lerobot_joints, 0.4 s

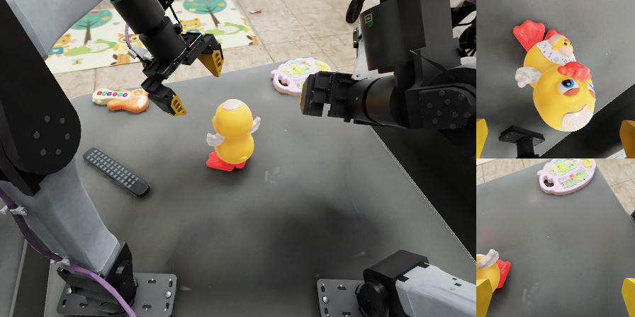R joints 28 56 57 -45 19 22, 276 -147 252, 75 3 -66, -2 -100 -7, 92. L joints -10 101 100 -83 24 -63, 324 106 221, 3 -41 -91, 78 -56 27, 93. Camera -70 26 551, 58 0 -81, 3 -100 2
{"right_j1.pos": 27.7, "right_j2.pos": 56.1, "right_j3.pos": 57.1, "right_j4.pos": -44.8, "right_j5.pos": 19.0, "right_j6.pos": 22.4, "right_grip.pos": 99, "left_j1.pos": -9.7, "left_j2.pos": 101.3, "left_j3.pos": 100.1, "left_j4.pos": -83.0, "left_j5.pos": 23.7, "left_j6.pos": -62.9, "left_grip.pos": 100}

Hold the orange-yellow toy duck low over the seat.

{"right_j1.pos": 27.5, "right_j2.pos": 54.7, "right_j3.pos": 57.3, "right_j4.pos": -44.4, "right_j5.pos": 18.8, "right_j6.pos": 22.7, "right_grip.pos": 100, "left_j1.pos": -11.1, "left_j2.pos": 103.6, "left_j3.pos": 101.6, "left_j4.pos": -83.1, "left_j5.pos": 27.4, "left_j6.pos": -68.7, "left_grip.pos": 100}
